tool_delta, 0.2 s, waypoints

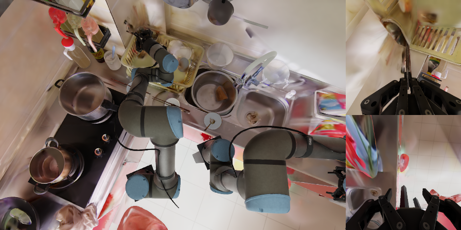R 738 947 -82, -4 100 -2, -31 -3 -95, 88. L -196 888 691, -61 28 74, -59 46 -66, 6. Camera 1171, 0 97 26, 100 0 0

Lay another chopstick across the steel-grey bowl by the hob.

R500500500 L445498474500500500494
